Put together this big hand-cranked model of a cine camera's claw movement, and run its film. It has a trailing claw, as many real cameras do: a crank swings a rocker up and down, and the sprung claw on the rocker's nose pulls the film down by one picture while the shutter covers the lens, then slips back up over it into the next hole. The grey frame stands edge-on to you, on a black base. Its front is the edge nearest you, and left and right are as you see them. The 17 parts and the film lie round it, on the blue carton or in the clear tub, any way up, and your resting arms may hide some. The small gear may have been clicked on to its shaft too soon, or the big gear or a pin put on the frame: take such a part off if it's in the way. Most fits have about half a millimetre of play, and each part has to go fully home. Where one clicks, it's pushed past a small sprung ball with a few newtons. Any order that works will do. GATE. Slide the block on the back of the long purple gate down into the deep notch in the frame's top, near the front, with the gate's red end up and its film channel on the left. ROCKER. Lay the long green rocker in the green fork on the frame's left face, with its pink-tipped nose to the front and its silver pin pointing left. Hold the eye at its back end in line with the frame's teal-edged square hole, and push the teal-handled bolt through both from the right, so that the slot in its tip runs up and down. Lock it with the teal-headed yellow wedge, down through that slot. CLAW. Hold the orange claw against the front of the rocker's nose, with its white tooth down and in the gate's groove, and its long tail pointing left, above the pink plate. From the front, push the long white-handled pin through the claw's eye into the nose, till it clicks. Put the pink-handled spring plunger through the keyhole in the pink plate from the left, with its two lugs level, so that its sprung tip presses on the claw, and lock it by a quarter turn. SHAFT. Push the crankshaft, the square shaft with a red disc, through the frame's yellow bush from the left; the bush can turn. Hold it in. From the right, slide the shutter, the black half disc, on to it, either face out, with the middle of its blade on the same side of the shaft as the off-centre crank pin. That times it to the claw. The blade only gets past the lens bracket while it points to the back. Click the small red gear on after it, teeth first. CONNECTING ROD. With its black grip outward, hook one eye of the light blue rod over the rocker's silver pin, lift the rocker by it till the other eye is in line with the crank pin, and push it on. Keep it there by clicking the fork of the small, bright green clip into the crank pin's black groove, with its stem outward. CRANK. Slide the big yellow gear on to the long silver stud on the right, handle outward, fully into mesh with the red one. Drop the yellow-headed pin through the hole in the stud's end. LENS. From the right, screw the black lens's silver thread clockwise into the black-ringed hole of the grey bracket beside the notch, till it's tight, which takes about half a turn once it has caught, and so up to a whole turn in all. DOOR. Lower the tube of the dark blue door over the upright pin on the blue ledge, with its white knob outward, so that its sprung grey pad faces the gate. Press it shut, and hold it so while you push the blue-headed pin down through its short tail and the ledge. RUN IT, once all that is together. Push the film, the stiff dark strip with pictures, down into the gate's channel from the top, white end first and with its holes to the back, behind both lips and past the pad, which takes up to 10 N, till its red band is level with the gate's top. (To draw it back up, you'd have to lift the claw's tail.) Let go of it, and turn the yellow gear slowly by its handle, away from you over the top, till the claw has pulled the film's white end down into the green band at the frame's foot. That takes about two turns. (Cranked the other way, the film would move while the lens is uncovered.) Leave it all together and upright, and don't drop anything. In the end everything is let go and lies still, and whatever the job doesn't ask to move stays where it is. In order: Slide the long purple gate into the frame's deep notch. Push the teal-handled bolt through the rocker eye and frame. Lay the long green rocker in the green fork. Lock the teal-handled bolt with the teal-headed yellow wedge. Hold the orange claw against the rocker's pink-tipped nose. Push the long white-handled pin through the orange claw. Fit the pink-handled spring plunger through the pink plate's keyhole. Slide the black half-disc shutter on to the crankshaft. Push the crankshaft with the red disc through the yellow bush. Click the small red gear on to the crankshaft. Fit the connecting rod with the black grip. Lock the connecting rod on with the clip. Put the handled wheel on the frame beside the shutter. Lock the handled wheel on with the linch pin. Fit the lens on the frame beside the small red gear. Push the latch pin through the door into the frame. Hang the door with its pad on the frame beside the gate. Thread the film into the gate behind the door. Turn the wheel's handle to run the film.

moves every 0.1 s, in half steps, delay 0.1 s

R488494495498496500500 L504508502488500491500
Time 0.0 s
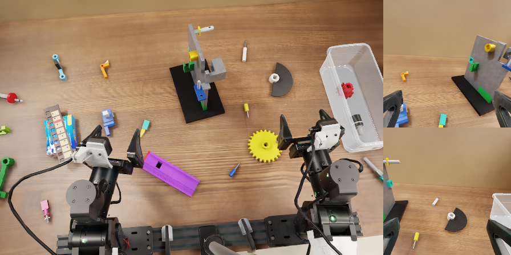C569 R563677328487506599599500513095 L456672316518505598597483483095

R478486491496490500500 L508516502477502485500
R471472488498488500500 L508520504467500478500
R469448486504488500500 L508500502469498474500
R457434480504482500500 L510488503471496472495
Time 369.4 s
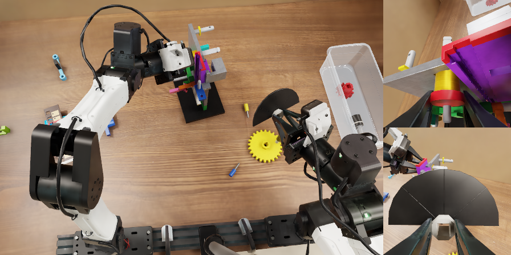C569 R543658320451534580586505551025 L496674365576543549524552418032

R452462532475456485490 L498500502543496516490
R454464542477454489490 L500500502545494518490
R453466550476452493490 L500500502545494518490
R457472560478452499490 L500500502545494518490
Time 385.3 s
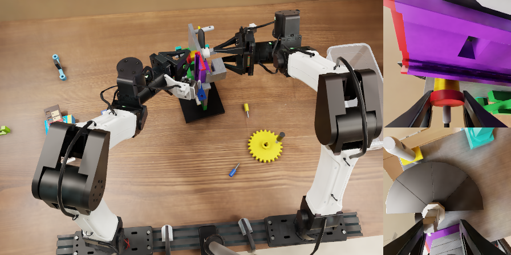C569 R516674369400509499509594466037 L496675366571513570507597475032

R580470506538518496500
R578478500530520494500
R586488498525524489500
R596490497521528487500
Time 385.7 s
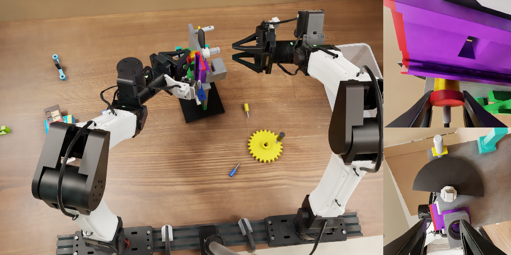C569 R526669367401511509508597478037 L496675366571513570507597475032

R608484502529532485500
R606484500529532485500
R604488495525530485500
R592472497525528483500
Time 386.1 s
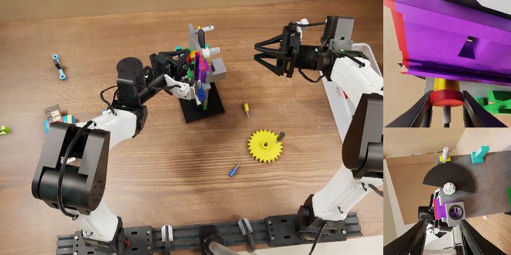C569 R541665365404515525512598487037 L496675366571513570507597475032

R582454498533526480500 L502498498
R562456499531520482500
R556448501531518482500
R554444503529518481500
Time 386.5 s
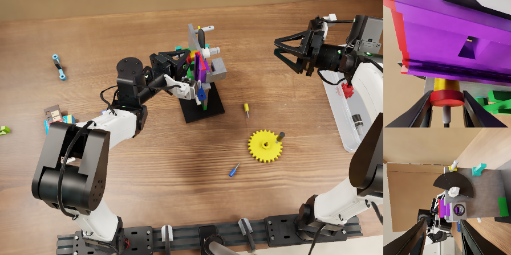C569 R549657363409518537520598501037 L496675366571513570507597475032

R550448507527518483500
R552430509533518482500
R554418509537518480500
R554424511533516482500
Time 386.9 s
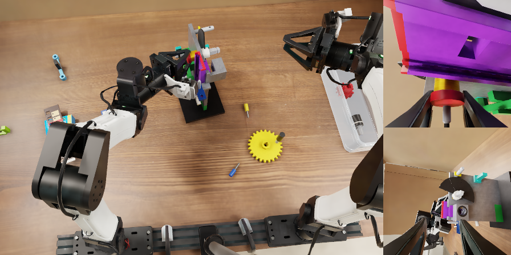C569 R553649362413519545527596512037 L496675366571513570507597475032

R554418509535518480500
R556416509537518478500
R552426509531518482500
R554420507533518480500
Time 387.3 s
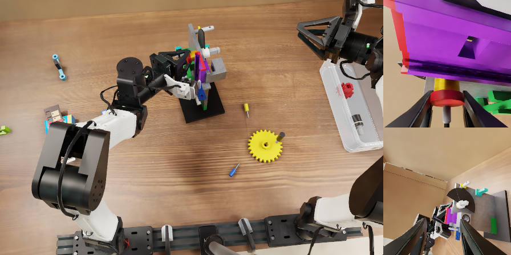C569 R557638362417519553536590525037 L496675366571513570507597475032

R554416505535518480500
R554424507531518482500
R554420505533518480500
R556414505535520478500
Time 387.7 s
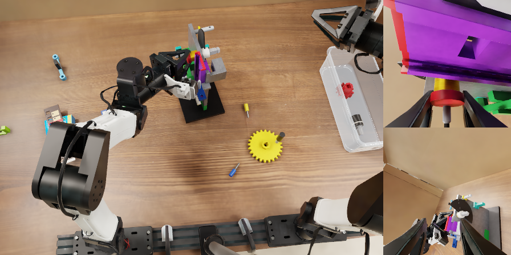C569 R561627361422517560544582535037 L496675366571513570507597475032

R552424505531520480500
R561450517527524477500
R575474530525526473500
R584512544515530473500
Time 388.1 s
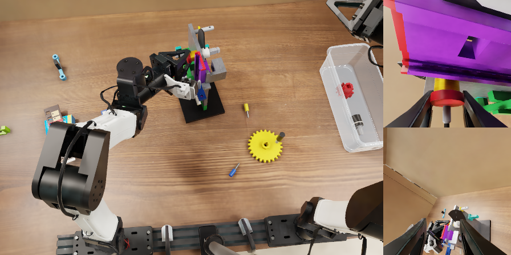C569 R566620361428515568555573542037 L496675366571513570507597475032

R583538550509528472500 L502498498
R585562557501528474500
R572552546499522480500 L502498498
R570558540497522480500
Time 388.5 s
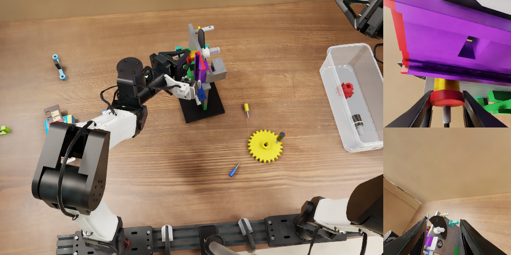C569 R573625367437520575566564538037 L496675366571513570507597475032

R572568538495522480500
R582586540491524478500
R570578534489520483500 L502498498
R571584530489520483500
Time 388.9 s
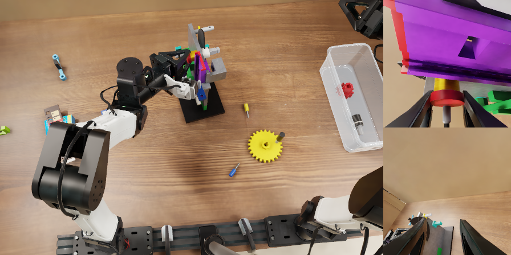C569 R579633371444527579575558533037 L496675366571513570507597475032

R573588526489520481500
R581600526485520477500
R585606526483520475500
R585608520483520473500
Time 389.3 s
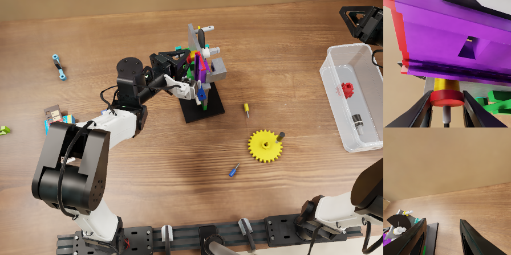C569 R585643374452535580582552526037 L496675366571513570507597475032

R583610514483518473500 L502498498
R568586510485514479500 L502498498
R568586506485514479500
R568592502483512479500 L502498498
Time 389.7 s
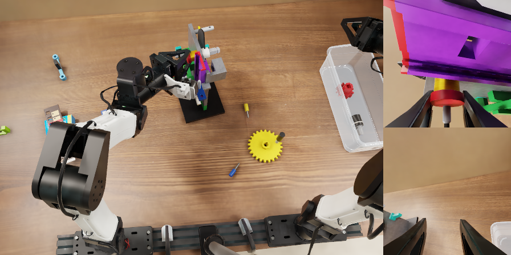C569 R591654376461544580588543519037 L496675366571513570507597475032

R576608500479514477500
R564590499481512483500
R562592493481510481500
R565594487479510479500 L502498498
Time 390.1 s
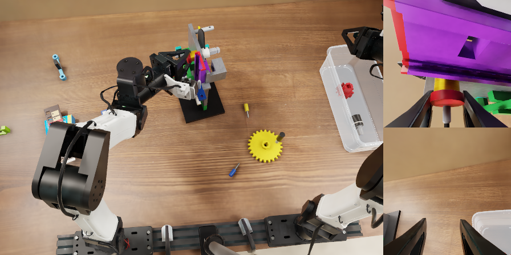C569 R596664376468553578593535514037 L496675366571513570507597475032

R573610484475510477500
R563592487479508483500
R561592481479506481500 L502498498
R559594475477506479500
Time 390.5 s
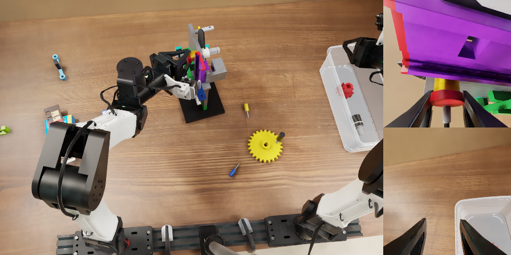C569 R602675375475562575596526510037 L496675366571513570507597475032

R564610469473506477500
R555592475477506483500
R556592471475504483500
R558592465475502481500
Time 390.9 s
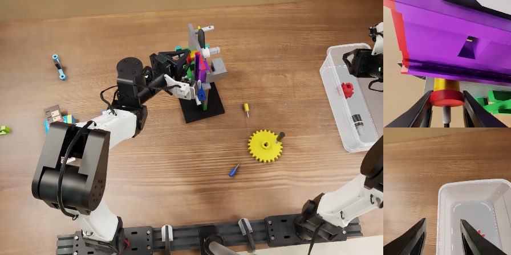C569 R606685372482570569598517508037 L496675366571513570507597475032

R556592465475502483500
R552596459473500483500
R548588460475500485500
R546580460475500487500 L502498498
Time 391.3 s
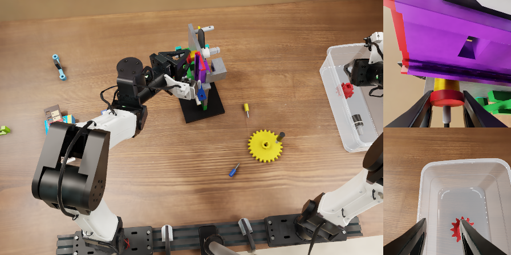C569 R611695368488578562599509509037 L496675366571513570507597475032

R542574462477502489500
R536558470482502493500
R534552472484502495500
R534550472484502495500 L502498498
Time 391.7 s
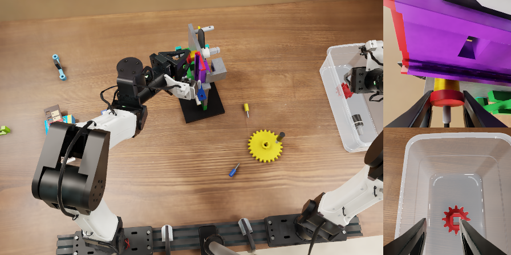C569 R613700365491582557599504510037 L496675366571513570507597475032

R532552472484504497500
R530552471484504497500
R528552469484504499500
R528550469484502499500 L502498498
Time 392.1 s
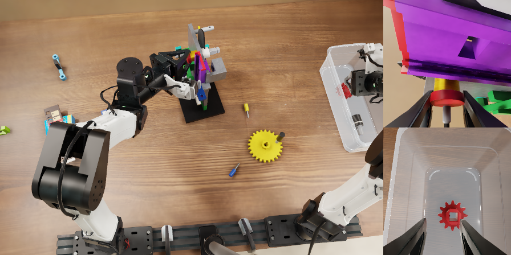C569 R614703364493584554599501511037 L496675366571513570507597475032

R530550470486502499500
R527546473488504499500
R523540477488504501500
R523534481490504501500 L502498498
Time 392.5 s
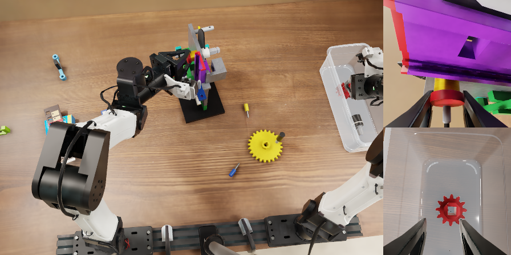C569 R615705362494586551599500512037 L496675366571513570507597475032

R523532485492506502500
R523530485492506502500
R523530485492506504500
R519524487494504502500
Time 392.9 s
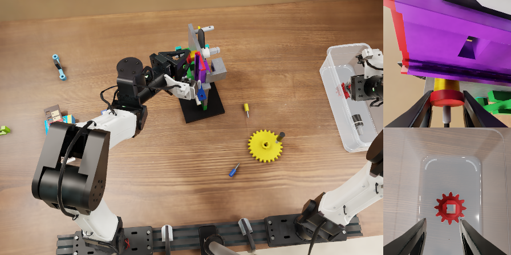C569 R616707361494587549599501511037 L496675366571513570507597475032

R512512493
R504502498 L502498498
hold
hold
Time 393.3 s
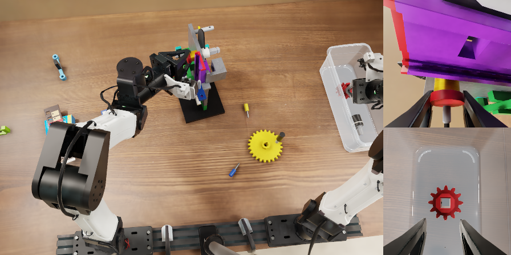C569 R617709360494587548599501510037 L496675366571513570507597475032

R497512510500500500513
R495524518500500500513
R495528524502500498507
R495524524 L502498498
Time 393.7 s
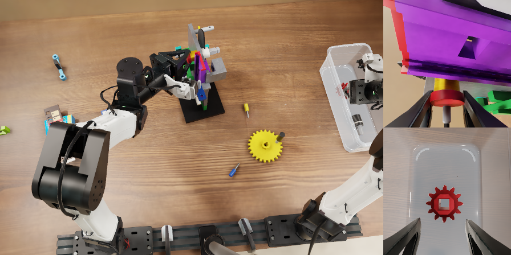C569 R618712361495588548599500510049 L496675366571513570507597475032

R489520519 L502498498
R487520515
R489514511
R489514511
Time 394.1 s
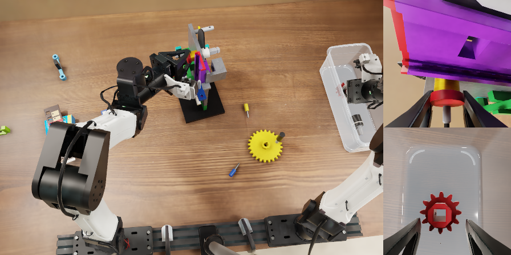C569 R618715363495587548599499511049 L496675366571513570507597475032

R489514513
R489516515 L502498498
R489514515 L502498498
R489508511
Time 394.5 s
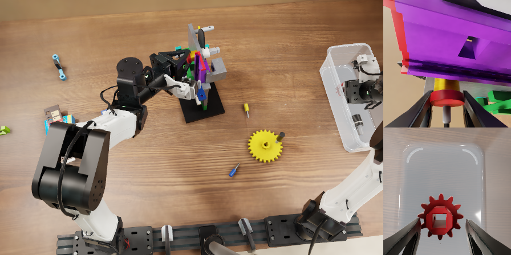C569 R618718364495588548599499511049 L496675366571513570507597475032

R489500511
R491500510 L502498498
R491500510
R491498510 L502498498
R491498510 L502498498
R492500508
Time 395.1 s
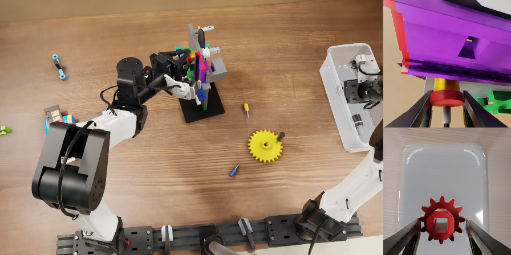C569 R617718365495587548599500511049 L496675366571513570507597475032

R496500504
hold
hold
hold
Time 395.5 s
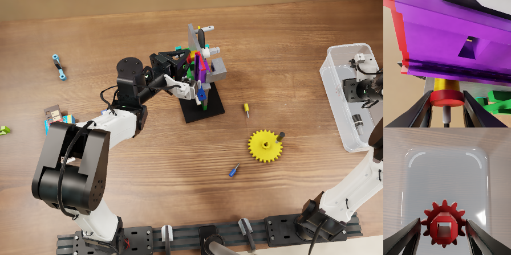C569 R617718366495587549600500510049 L496675366571513570507597475032

R500500500500500500460 L502498498
R500500500500500500460
R500500500500498500472
R500500500500498500478
